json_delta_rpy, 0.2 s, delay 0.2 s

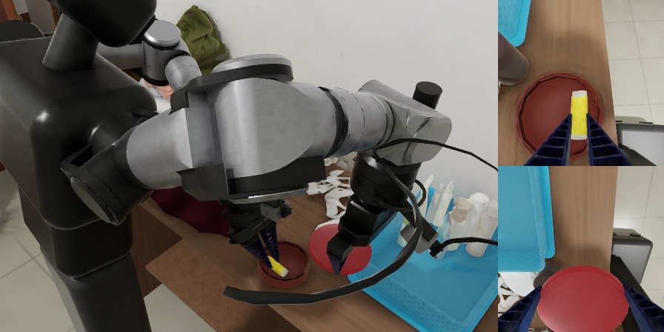R 254 -445 166, -1 0 -100, -100 -9 1, 96. L 215 -290 37, 4 -64 -77, -100 -6 0, 19. Camera -229 -708 790, 52 57 -64, 74 -67 0

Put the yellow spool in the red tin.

{"right": {"grip": 0.77}, "left": {"position": {"x": 0.2, "y": -0.3, "z": 0.3}, "grip": 0.33}}
